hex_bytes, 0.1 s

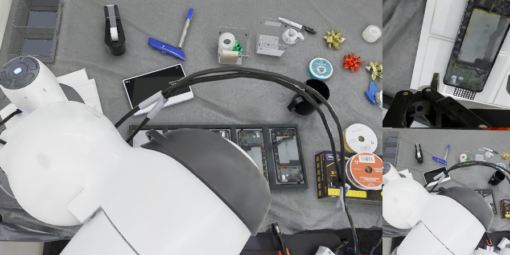R -255 821 279, -1 100 2, -51 -2 86, 87. Camera 899, 6 93 35, 100 -7 0

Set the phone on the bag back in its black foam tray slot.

8458108437FB7F6866031
